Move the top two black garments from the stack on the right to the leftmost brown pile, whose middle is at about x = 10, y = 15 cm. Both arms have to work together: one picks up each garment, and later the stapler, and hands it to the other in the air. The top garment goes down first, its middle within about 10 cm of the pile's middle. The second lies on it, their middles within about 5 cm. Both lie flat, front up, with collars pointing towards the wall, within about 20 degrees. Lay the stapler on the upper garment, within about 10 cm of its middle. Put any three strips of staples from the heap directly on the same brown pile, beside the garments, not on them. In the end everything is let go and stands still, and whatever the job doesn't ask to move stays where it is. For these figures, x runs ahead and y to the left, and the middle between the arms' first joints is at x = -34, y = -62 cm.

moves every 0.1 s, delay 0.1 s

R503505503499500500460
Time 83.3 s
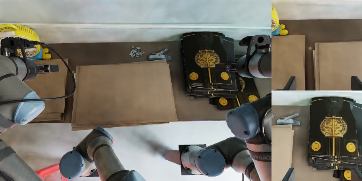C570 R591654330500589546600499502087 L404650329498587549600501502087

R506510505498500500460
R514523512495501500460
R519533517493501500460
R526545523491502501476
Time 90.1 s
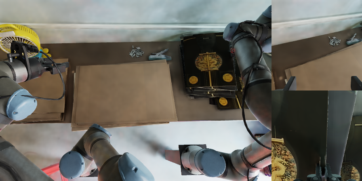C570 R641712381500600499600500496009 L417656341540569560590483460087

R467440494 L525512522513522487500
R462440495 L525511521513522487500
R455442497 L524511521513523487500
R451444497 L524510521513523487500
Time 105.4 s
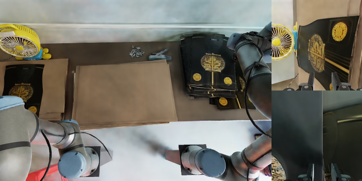C570 R658733379500600500598500482031 L317720288494554584505584446031

R500504500
R500503500
hold
hold
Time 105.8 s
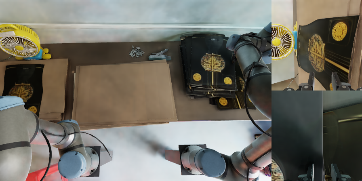C570 R658734379500600500598500482031 L317720288494555584505584446031

hold
R500501500500500500468
R500501500500500500468
R500501500500500500469
R500501500499500500484
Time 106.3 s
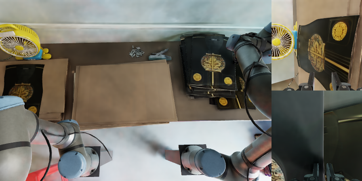C570 R658735379500600500598500482012 L317720288494555584505584446031

R500500500500500500492
R500500500500500500492
R500499500500500500492
hold
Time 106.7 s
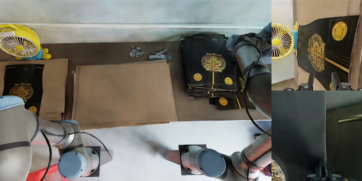C570 R658735379500600500598500482008 L317720288494555584505584446031

hold
hold
hold
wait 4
R499496497 L504498502500502498540
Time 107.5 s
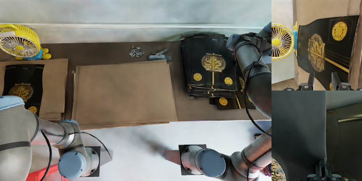C570 R658735379499600500598500482009 L317720288494555584505584446031

R499492495 L507495504499504496540
R498484491 L518487511498509491540
R497480489 L525482515497512487540
R495471487 L535475521497516482527
